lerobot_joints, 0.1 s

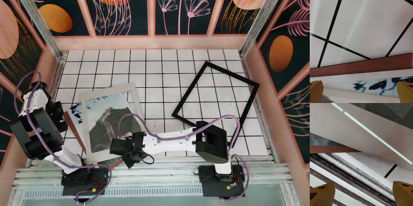R joints 83 112 81 -52 7 44, 77 76 51, 15 11 -98, 59 -80 0, 62. L joints 28 93 64 -60 0 -88, 247 436 72, 0 0 -100, 90 43 0, 79. Camera -165 1 948, 50 -1 -87, -2 -100 0
{"right_j1.pos": 83.5, "right_j2.pos": 111.7, "right_j3.pos": 80.5, "right_j4.pos": -51.5, "right_j5.pos": 7.1, "right_j6.pos": 44.5, "right_grip.pos": 67, "left_j1.pos": 28.3, "left_j2.pos": 93.1, "left_j3.pos": 63.7, "left_j4.pos": -60.0, "left_j5.pos": 0.3, "left_j6.pos": -87.6, "left_grip.pos": 85}

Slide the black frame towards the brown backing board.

{"right_j1.pos": 86.3, "right_j2.pos": 112.3, "right_j3.pos": 78.4, "right_j4.pos": -46.3, "right_j5.pos": 11.3, "right_j6.pos": 47.2, "right_grip.pos": 66, "left_j1.pos": 28.3, "left_j2.pos": 93.1, "left_j3.pos": 63.7, "left_j4.pos": -60.0, "left_j5.pos": 0.3, "left_j6.pos": -87.6, "left_grip.pos": 86}
